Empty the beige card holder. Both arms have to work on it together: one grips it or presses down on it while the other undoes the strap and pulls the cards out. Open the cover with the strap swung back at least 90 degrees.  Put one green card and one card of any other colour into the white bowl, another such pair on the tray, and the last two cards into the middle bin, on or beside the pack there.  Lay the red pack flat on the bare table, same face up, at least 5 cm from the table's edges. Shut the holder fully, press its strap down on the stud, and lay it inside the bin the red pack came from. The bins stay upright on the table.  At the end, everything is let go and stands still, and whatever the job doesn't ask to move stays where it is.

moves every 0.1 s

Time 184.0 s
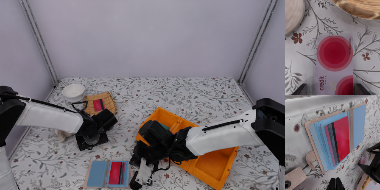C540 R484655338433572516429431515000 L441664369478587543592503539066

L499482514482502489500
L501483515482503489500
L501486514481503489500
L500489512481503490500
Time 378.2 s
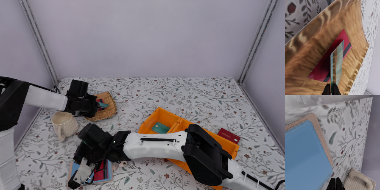C540 R432656340425564515437423510000 L441656415529570566526428565002

R506488500499501496500 L496507496498499502500
R505484501499501497500 L497507496498499502500
R503482502 L498507495497500501500
R503484502 L499506495497500501500
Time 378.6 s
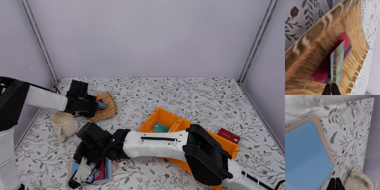C540 R433655340426566514435425511000 L440657415527570566526428565002

R503488501 L499506496497500501500
R503489501 L499505496
R502488501 L499505496
R502488501 L499504496
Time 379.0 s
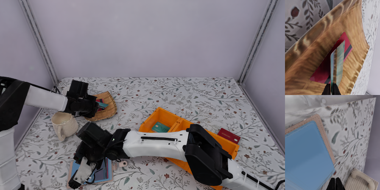C540 R433656340427567514434426511000 L440657415527570566526428565002

R501487501 L500504497
R500487501 L500504497
R499488501 L499504497
R499492501 L500503498
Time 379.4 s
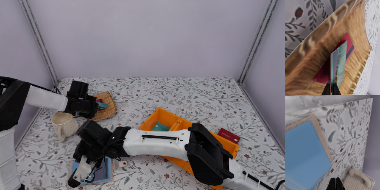C540 R433652340427567514434426511000 L440658414526571565527429566002

R500497501
R500502500
R500505500
R500505500
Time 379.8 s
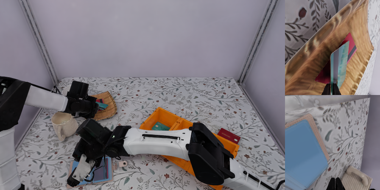C540 R433651340426566514435425511000 L440658414526572565527430566002

R500504500 L501498500
R500504500 L501498501
R500504500 L501498501
R500504500 L501498501
R500504500 L501498501
R500504500 L501498501
R500504500 L500498501
R500504500 L500498501
R500504500 L500498501
R500504500 L501498501
R500503500 L501498501
R515502502500500498500 L500498501501500500514
R530502505 L501498501501500500510
R543500507500500496500 L501495504502500499506
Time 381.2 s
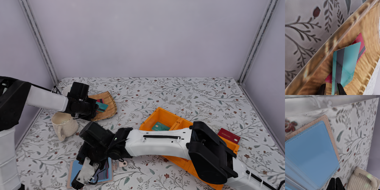C540 R439657339431571513430430513000 L439661412525575561528434569013

R546485513501500498500 L503489507505500498500
R541471518503499502500 L503489508505500498500
R541470517503498503500 L503489508505500498500
R541487511502497502500 L502485505505500498500
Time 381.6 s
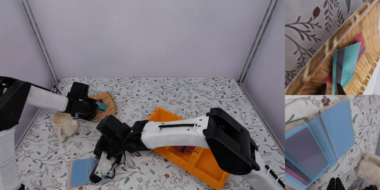C540 R454653343434573515428432515000 L439661412525575562528433569013

R540504508501497501500 L501480503505500498500
R536514505501496501500 L500477500504500499500
R523511503501496502500 L501463498504500499500
R509500502502496503500 L502449497504500499500
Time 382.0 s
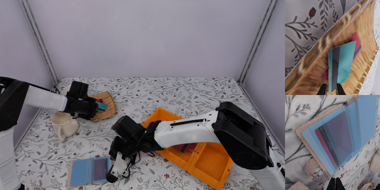C540 R465659345436576515426435516000 L439658412525574563528432568013

R499488501502496505500 L502453497503500499500
R497486500502496505500 L504451492503503499500
R499488499501497504500 L505452486502506499500
R499488499501497504500 L504460472500512500500
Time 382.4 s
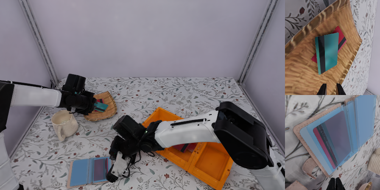C540 R464657345434574514427433514000 L440647409527573563528431567013

R500490499501498503500 L506464462500518500500
R502495500 L506475464500517500500
R503502501 L505488457498519501500
R503506501 L505494454497521502500
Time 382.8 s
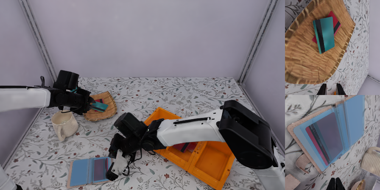C540 R464654345432572514429430512000 L441639399536572559537431562013

R502506500 L505496456498520501500
R501505500 L505491454499522501500
R501505499 L505490453500523500500
R501505499 L504492457499521500500
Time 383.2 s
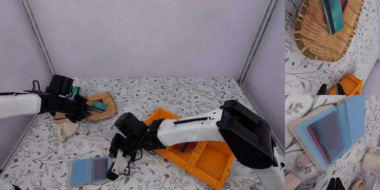C540 R464654345432572514429430512000 L442638387545574550549432555013

R501505499 L503495454499521500500
R501504499 L502498453499521500500
R501504499 L500500453498520500500
R501504499 L500501451498521500500
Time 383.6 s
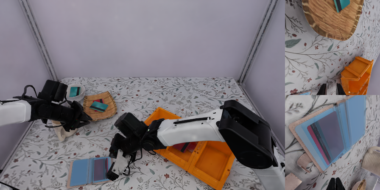C540 R464654345432572514429431512000 L443638374553575540559433546012

R501504499 L501502451499521499500
R500503500 L500506450498521499500
R500503500 L500507448498521499500
R500502500 L500507449498521499500
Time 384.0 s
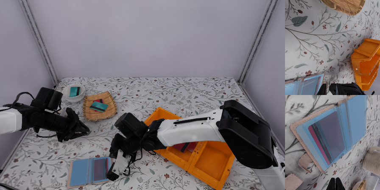C540 R464655345432572514429431512000 L443640360559575530567434535012

R500502500 L501508448498521499500
R500503500 L501508446498521499500
R500502500 L502509445498521499500
R500502500 L503509445498521499500
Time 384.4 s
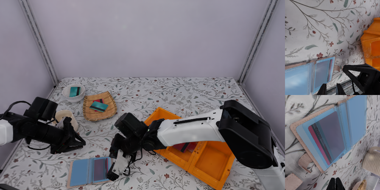C540 R464655345432572514429431512000 L442643347562576520572435524012

R500502500 L505514450497519499500
R500502500 L505517458497516498500
R500502500 L505519466497512498500
R500502500 L504512477498509498500
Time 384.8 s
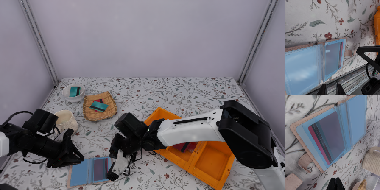C540 R464655345432572514429431512000 L442649335563578509576437516012

R500502500 L505509486500506497500
L506506493501504496500
L506508494501503496500
L507507495501503496500
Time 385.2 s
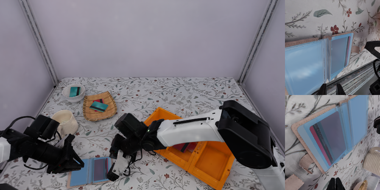C540 R465655345432572514429431512000 L442653333562578507576437515012

L507505497501502496500
L506505497500502496500
L506505497500501497500
L505506497499501497500
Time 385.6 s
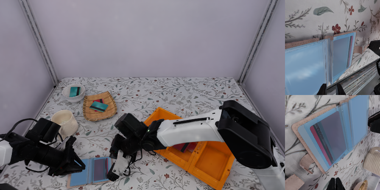C540 R465655345433573514429431512000 L443655332563577507576436513012

L505503497500501497500
L504501499
L504498499
L503498499
